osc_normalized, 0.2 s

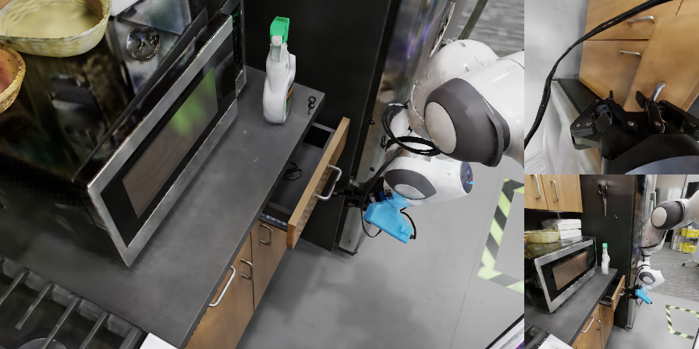R 550 -119 -143, 60 32 -73, 53 52 67, 56. Camera 144 437 964, 44 -34 -83, -61 -79 0

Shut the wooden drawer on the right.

[0.159, 0.074, 0.000, 0.013, -0.019, -0.003, -0.24]
